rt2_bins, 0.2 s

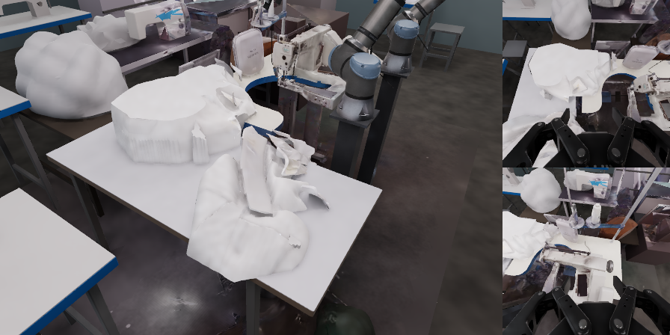R 368 -318 538, 53 7 -85, 17 -99 3, 88. L 369 403 517, 42 -2 -91, 1 -100 2, 88. Camera -351 1600 810, 44 -66 -61, -83 -56 1

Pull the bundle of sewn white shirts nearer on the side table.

0 128 137 125 127 125 137 0 128 137 125 127 131 128 0
